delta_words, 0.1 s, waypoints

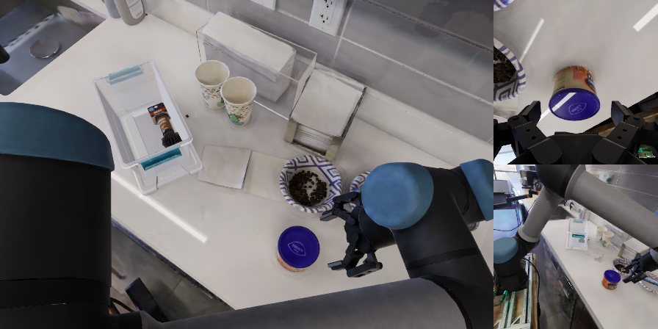R 163 620 147, -50 86 -3, 6 -1 -100, 85. Camera 725, 0 89 45, 100 0 0

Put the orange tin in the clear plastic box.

R left 27 down 39 away 1 tipaway 0 open 1
